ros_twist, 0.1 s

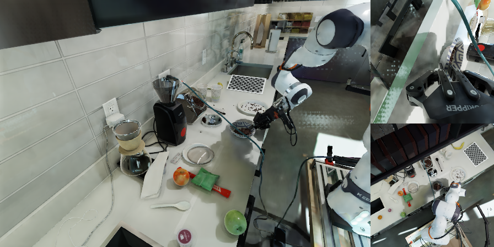R 393 -347 29, 63 44 -64, 52 37 77, 18. Camera 348 574 640, 39 -74 -55, -90 -44 -3

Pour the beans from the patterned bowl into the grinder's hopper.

twist: {linear: {x: 0.003, y: 0.002, z: -0.003}, angular: {x: 0.00, y: 0.00, z: 0.00}}
gripper: {position: 0.019}
